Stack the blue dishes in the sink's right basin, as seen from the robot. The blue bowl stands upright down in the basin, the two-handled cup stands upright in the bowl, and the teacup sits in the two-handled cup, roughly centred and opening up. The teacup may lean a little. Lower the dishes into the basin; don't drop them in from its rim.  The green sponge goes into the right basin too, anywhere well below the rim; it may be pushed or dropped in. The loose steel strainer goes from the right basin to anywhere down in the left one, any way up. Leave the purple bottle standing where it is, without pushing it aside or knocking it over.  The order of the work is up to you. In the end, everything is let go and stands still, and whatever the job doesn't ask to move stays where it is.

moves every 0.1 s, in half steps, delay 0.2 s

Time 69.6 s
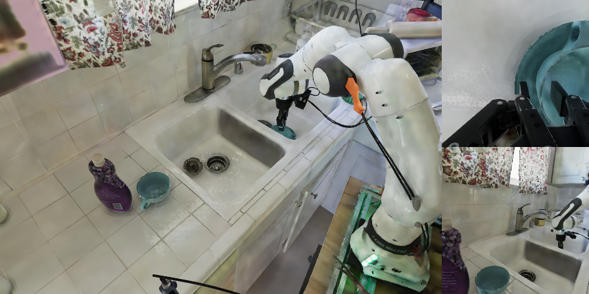C547 R570729492509599488458493409030e582593405

R502378478
R499364450496502498500
R495362426494504499500
R484376399494508501500
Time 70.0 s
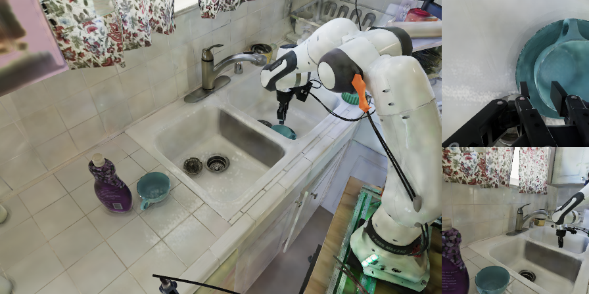C547 R569717494507599489459493409030e584587402

R479388383494512501500
R470404374494514501500
R462412371494514501500
R457426384496514500500
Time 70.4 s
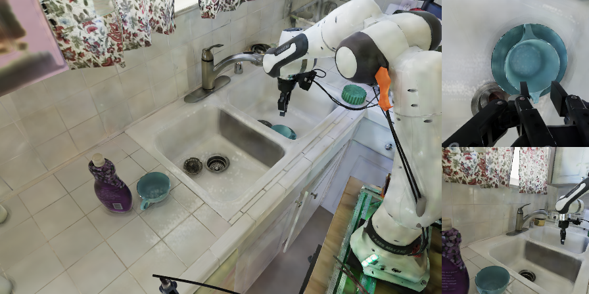C547 R565699484504599488456491410030e588574391

R456438396496514500500
R459450409496514500500
R456456418496514500500
R451460424496514500500
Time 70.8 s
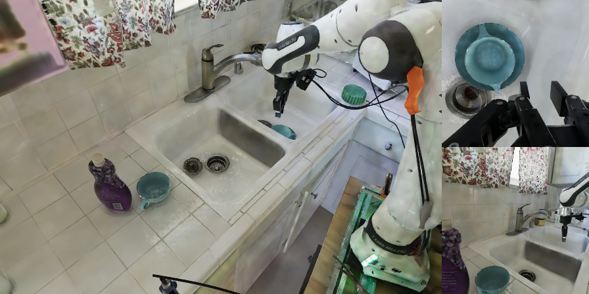C547 R556688469501599486452488413030e592565379

R447462429496512500500
R441464431496512500500
R437466432496514500500
R438466434496514500500
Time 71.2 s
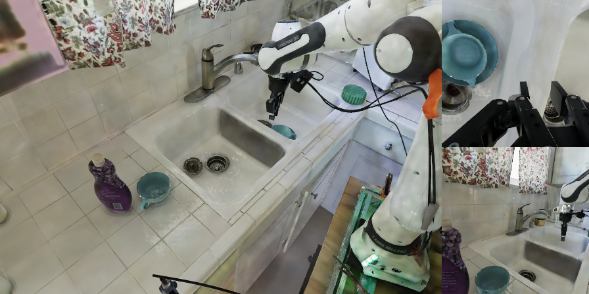C547 R548682459498599485448487416030e595561373

R436468434496514500500
R432468434496514502500
R432470438496514502500
R430470436496514504500
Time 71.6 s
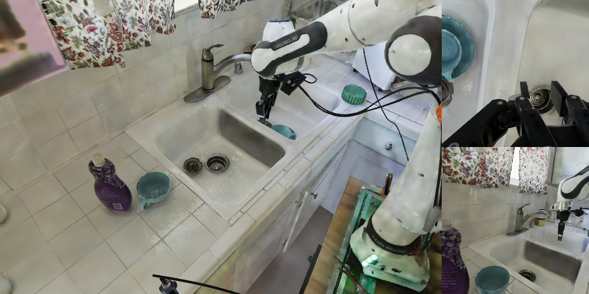C547 R537678450496599485444486418030e596559369

R428470436494514505500
R428472438494514505500
R428472438494514505500
R426472439496514502500
